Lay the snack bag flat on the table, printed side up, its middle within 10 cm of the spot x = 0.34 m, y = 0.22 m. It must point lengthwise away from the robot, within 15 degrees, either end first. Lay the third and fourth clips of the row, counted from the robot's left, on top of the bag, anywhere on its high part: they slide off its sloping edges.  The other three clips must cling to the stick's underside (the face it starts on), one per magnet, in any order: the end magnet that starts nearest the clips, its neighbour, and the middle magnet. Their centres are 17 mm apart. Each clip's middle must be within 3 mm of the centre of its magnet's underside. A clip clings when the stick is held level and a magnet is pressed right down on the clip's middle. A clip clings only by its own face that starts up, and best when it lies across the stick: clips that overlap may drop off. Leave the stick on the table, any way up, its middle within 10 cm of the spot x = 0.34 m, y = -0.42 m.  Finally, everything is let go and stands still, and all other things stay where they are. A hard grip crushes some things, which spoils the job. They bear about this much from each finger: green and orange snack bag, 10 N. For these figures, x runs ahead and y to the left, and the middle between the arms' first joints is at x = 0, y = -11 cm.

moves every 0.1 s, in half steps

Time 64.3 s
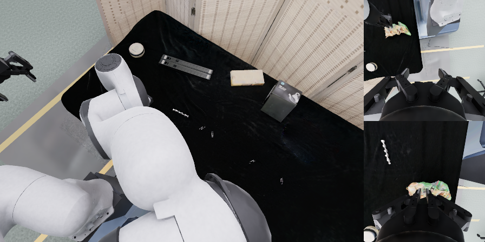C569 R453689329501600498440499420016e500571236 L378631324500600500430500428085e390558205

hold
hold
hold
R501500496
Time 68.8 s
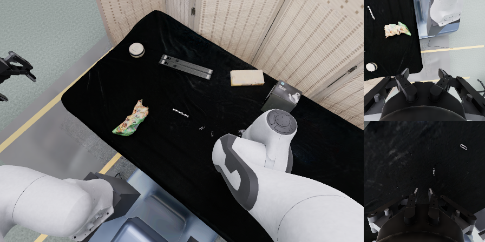C569 R557690290500600499525499403030e532550208 L378631324500600500430500428085e390558205

R555500476502474501500
R559504475500472500500
R552504477500476500500
R539514484500482500500
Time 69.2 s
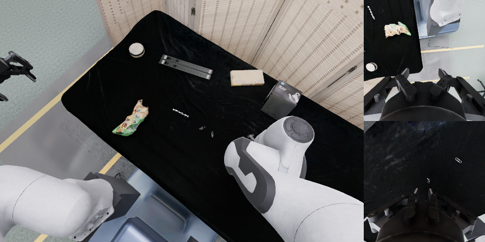C569 R566691286500600500535500406030e535550207 L378631324500600500430500428085e390558205

R526522490500486500500
R519530494501490502500
R516532497501490502500
R516530497500492500500
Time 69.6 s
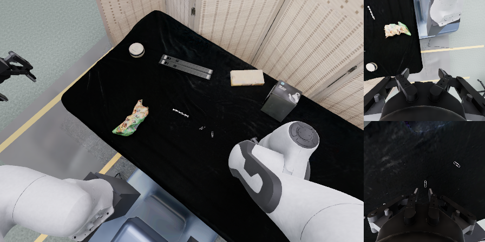C569 R570693284500600500538500407030e536550207 L378631324500600500430500428085e390558205

R515526500498492501500
R515522500498492501500
R515520502498492501500
R518520503500490500500
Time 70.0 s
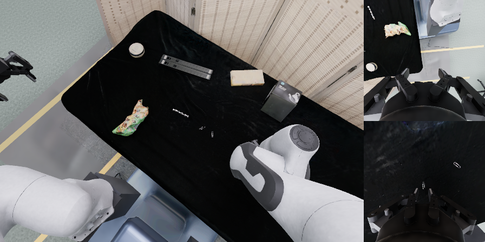C569 R572696283500600500538500408030e538552209 L378631324500600500430500428085e390558205

R516516506500492500500
R512514507500492500500
R509510508500492500500
R507506508499492498500
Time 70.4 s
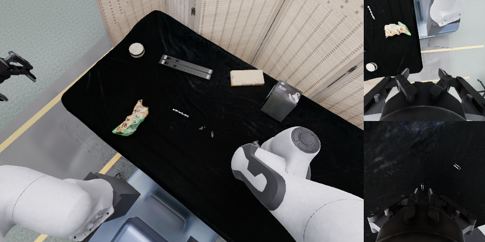C569 R573697283500600500539501408030e539552209 L378631324500600500430500428085e390558205

R505506509499492498500
R505506509498494499500
R505506509498494499500
R504504507
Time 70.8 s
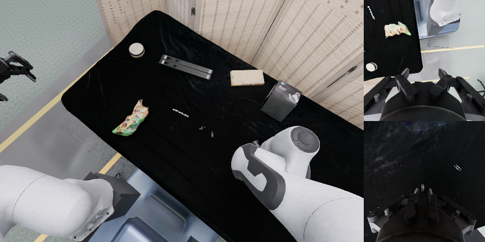C569 R573698283500600500541500409030e539552210 L378631324500600500430500428085e390558205

R504504505
hold
hold
hold
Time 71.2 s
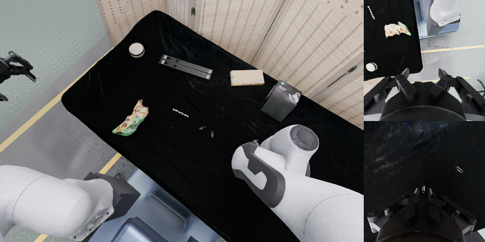C569 R573699284500600500542500409030e540553211 L378631324500600500430500428085e390558205

R499496496
R499496496
R499496496
R499496498
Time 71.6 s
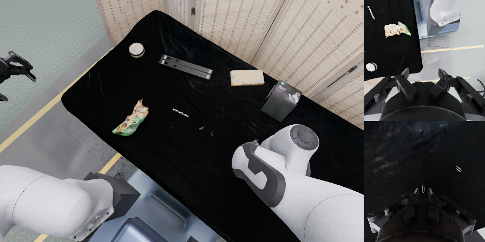C569 R573699284500600500542500409030e540553211 L378631324500600500430500428085e390558205

R498496499
R498496499
R498496499
R499506502500500500492
R499514504500500500492
R499516504500500500493
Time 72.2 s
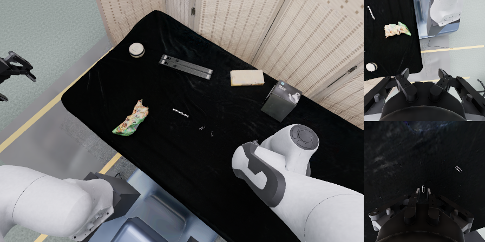C569 R573699284500600499542499409022e540553211 L378631324500600500430500428085e390558205

R499522504
R499526504
R500528506
R502526508
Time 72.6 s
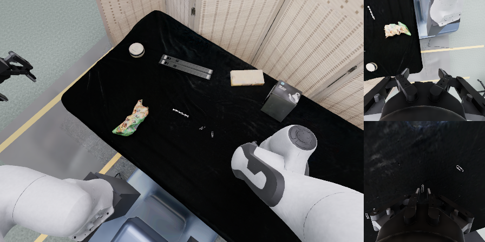C569 R573700283500600498543499410022e541554212 L378631324500600500430500428085e390558205

R503524510
R503520510
R503518510
R503518510
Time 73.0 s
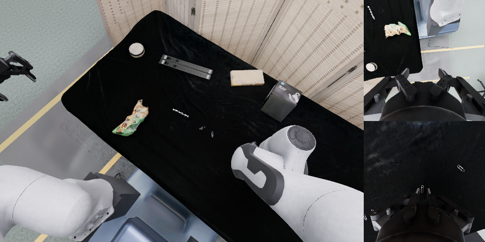C569 R573702283499600498543498410022e542555213 L378631324500600500430500428085e390558205

R503516510
R503516510
R503516510
R503516510
R501516510
R501516510
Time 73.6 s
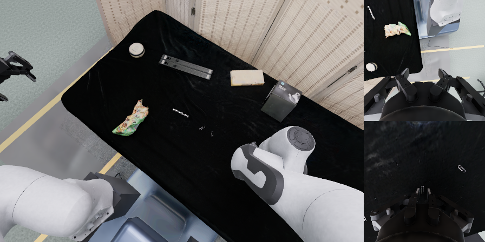C569 R573703283500600498543499410022e542555213 L378631324500600500430500428085e390558205

R500516508
R499512504
R501506504
hold
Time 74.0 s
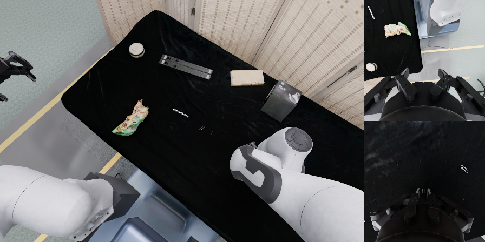C569 R573704284500600499543499410022e542556214 L378631324500600500430500428085e390558205

hold
hold
hold
hold
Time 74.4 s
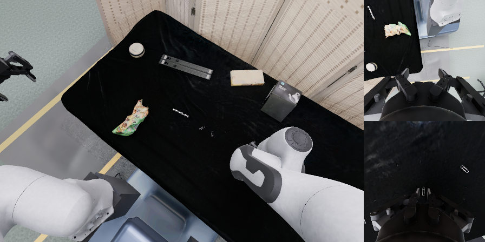C569 R573704284500600499542499409022e542556214 L378631324500600500430500428085e390558205

hold
hold
R500500500500500500478
R500500500500500500478
R500500500500500500480
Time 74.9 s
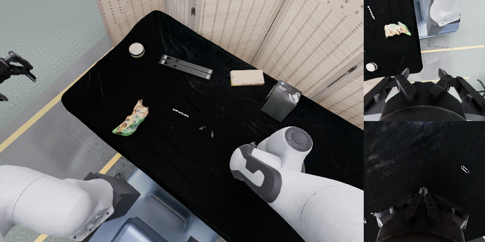C569 R573704285500600500542500409006e542556214 L378631324500600500430500428085e390558205

R501502496500500500494
R499502496500500500493
R499502496500500500493
R499502496
R499502496
R499502496
R499502496
R499502496
R499502496
R499502496
R499502496
R499502496
R499502496
R499502496
R499502496
R499502496
R499502496
R499502496
R499502496
R499502496
R495480489
R490458480
R473418487
R457378494
R431378507501510502493
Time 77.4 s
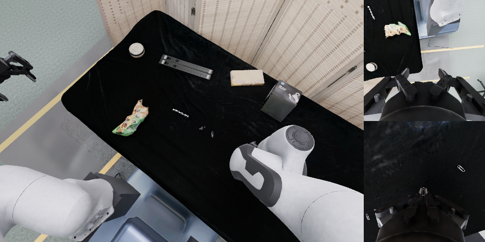C569 R572698285501600500542499409007e540553211 L378631324500600500430500428085e390558205

R409392516501522502493
R392420517501528504493
R410450507499522504493
R413466508499520504493
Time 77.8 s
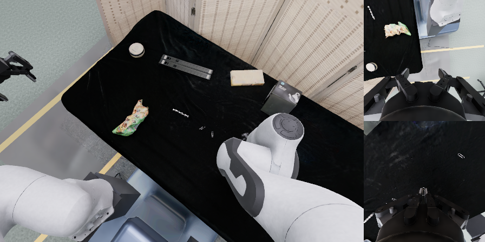C569 R560689289502600501532500405007e532549206 L378631324500600500430500428085e390558205

R413472510497522505493
R405470517499524504493
R418468513499518504493
R415466516499518504493
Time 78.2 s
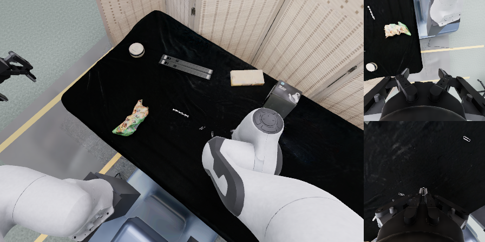C569 R549689292502600501522500402007e529549207 L378631324500600500430500428085e390558205

R414464519499520504493
R407462523499524504493
R422462518497518505493
R419462521497518503493
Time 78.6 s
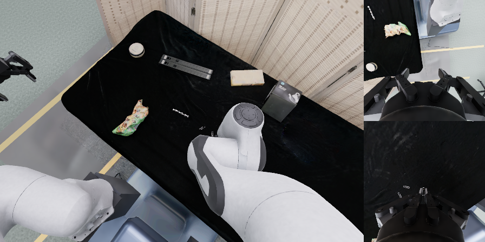C569 R537688295501600501512501401007e526549208 L378631324500600500430500428085e390558205

R415462524497520503493
R406462527499522502493
R423466522499518502493
R421468523497518503493
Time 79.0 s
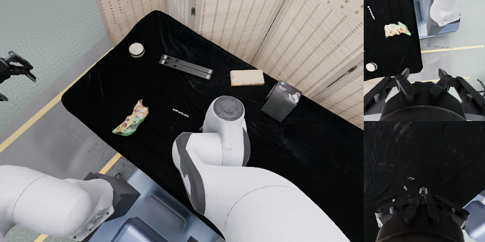C569 R526686299501600501502501400007e523549208 L378631324500600500430500428085e390558205

R420470525497520503493
R411470530497522503493
R424474526497516503493
R420478527497516503493
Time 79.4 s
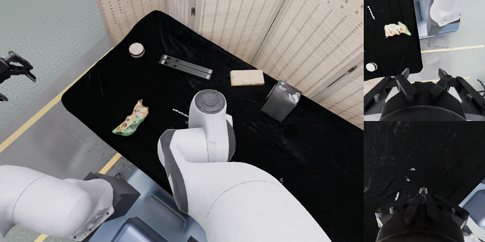C569 R515684302501600502491502400007e521549209 L378631324500600500430500428085e390558205

R417480530496518501493
R409480532494520502493
R423480529494516502493
R422480531496516501493
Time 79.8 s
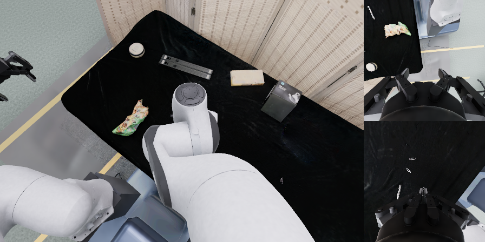C569 R503683306500600501481501402007e518550212 L378631324500600500430500428085e390558205

R420478533496518501493
R412476534496520501493
R425478528496514499493
R421478529496514499493
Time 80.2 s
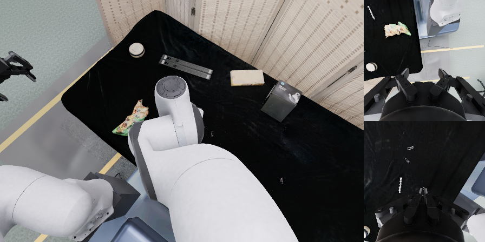C569 R492682310500600501472501404007e516552216 L378631324500600500430500428085e390558205

R418476532496516499493
R410476534496520501493
R425476530496516501493
R423476529496516501493
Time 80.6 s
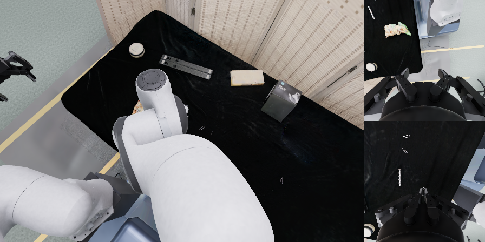C569 R481681314500600501463501407007e513554219 L378631324500600500430500428085e390558205

R420476532496516499493
R410474534496520499493
R425474530498514499493
R422476531498516501493
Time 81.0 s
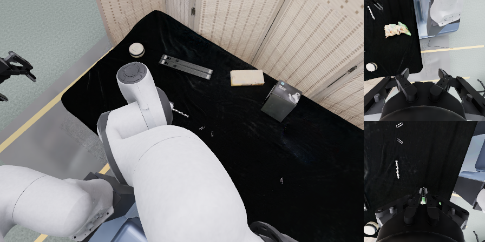C569 R469680318500600501454501411007e509557223 L378631324500600500430500428085e390558205

R422478531496520501493
R422478531496522499493
R429478529496518499493
R441488527498512499493
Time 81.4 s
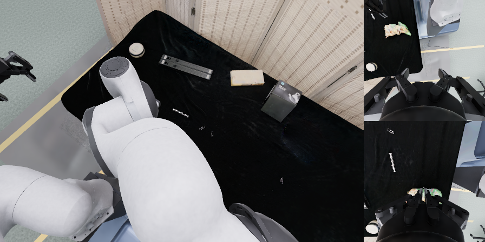C569 R459680321499600501445500417007e506561227 L378631324500600500430500428085e390558205

R454496522498508499493
R466500518498506499493
R473500514
R475496514
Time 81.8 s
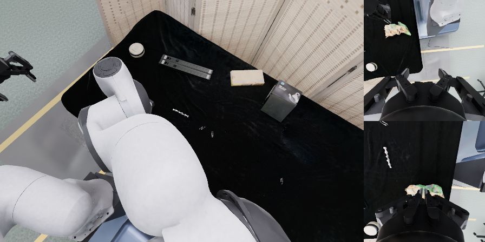C569 R454684323499600501442500419007e503565230 L378631324500600500430500428085e390558205

R477490513498502499493
R477486513
R478486511498502499493
R478486511
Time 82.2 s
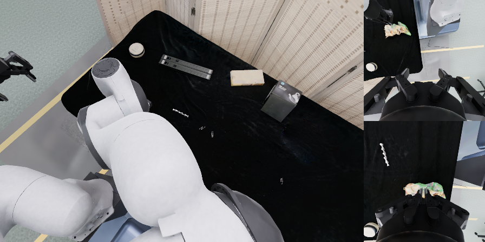C569 R452686324499600500441500419007e502567232 L378631324500600500430500428085e390558205

R481484507498502499493
R485480506
R489476505
R493472504
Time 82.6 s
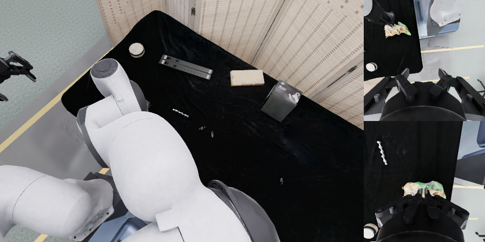C569 R451687325499600500440500420007e502568233 L378631324500600500430500428085e390558205

R493472504
R493474504
R494480500
R497488497
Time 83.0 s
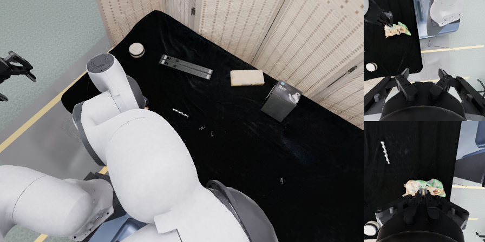C569 R450684326500600500440500420007e501568233 L378631324500600500430500428085e390558205

R500496494
R502498493
R502498493
R502498493
R502498493
R502498493
R502498493
R501500496
